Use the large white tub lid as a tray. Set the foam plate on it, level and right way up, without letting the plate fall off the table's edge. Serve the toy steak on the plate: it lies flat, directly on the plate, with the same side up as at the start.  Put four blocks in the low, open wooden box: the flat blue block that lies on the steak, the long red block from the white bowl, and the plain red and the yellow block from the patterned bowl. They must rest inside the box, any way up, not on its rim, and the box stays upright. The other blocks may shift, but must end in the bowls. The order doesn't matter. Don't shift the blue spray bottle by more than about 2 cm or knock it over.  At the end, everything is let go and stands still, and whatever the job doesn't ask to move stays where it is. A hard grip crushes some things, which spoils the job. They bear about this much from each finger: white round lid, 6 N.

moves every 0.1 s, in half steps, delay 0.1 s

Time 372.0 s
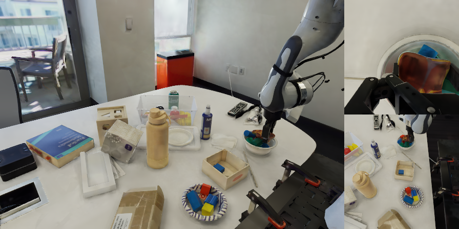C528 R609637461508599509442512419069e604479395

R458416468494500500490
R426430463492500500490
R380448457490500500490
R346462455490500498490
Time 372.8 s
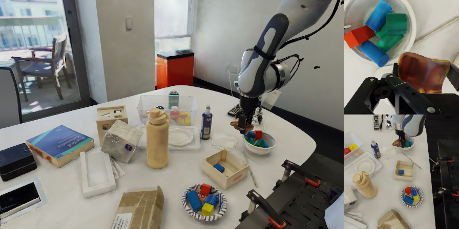C528 R576623453510599504444509418069e591468384

R330476479488504498490
R330482487488504498490
R338494509488504498490
R344510529488504498490
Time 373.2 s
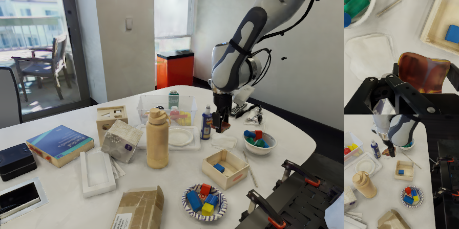C528 R549619449511599501444507417069e581469381

R360532559486504498490
R371550583484504498490
R385564605484504498490
R391574617484504500490
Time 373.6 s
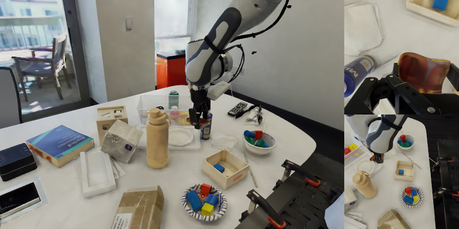C528 R529619455514599497444506417069e572477384

R403586611486504502490
R411594601486502502490
R427598579488500504490
R439596563490500506490
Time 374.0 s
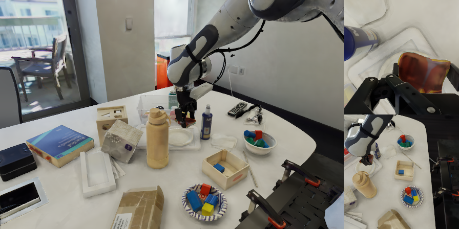C528 R517628469517598494443505418069e566497392

R456580548490498506490
R466562536490498508490
R478538524490498508490
R484522516492498508490
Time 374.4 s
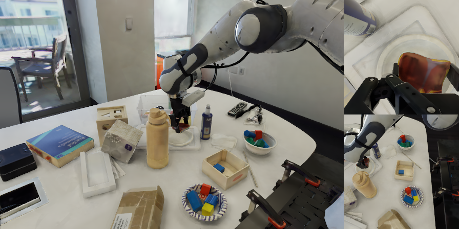C528 R511638476517598493442505419069e562514396

R490512508492498508490
R492506502490498508490
R496506498490496506490
R496506496490496506490
